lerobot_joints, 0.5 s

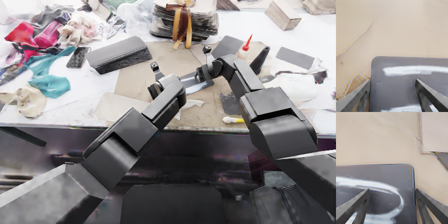R joints -40 7 15 -44 -17 20 51, 733 -153 18, 47 29 -83, 41 -91 -8, 70. L joints 32 7 -42 62 27 67 -48, 642 45 22, 52 18 -84, 45 -89 8, 70. Torso joints 62. Base. Camera 221 22 553, 50 -1 -86, -2 -100 0
{"right_j1.pos": -40.3, "right_j2.pos": 7.5, "right_j3.pos": 14.5, "right_j4.pos": -43.8, "right_j5.pos": -17.3, "right_j6.pos": 20.4, "right_j7.pos": 50.6, "right_grip.pos": 70, "left_j1.pos": 32.2, "left_j2.pos": 6.7, "left_j3.pos": -42.4, "left_j4.pos": 62.2, "left_j5.pos": 26.7, "left_j6.pos": 66.5, "left_j7.pos": -48.1, "left_grip.pos": 70, "t1.pos": 61.8, "forward.pos": 0.0, "left.pos": 0.0, "turn_left.pos": 0.0}

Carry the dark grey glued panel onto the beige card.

{"right_j1.pos": -39.8, "right_j2.pos": 7.2, "right_j3.pos": 14.5, "right_j4.pos": -44.7, "right_j5.pos": -17.0, "right_j6.pos": 20.0, "right_j7.pos": 51.0, "right_grip.pos": 71, "left_j1.pos": 32.6, "left_j2.pos": 7.5, "left_j3.pos": -42.3, "left_j4.pos": 61.0, "left_j5.pos": 26.8, "left_j6.pos": 66.8, "left_j7.pos": -47.5, "left_grip.pos": 70, "t1.pos": 61.8, "forward.pos": 0.0, "left.pos": 0.0, "turn_left.pos": 0.0}
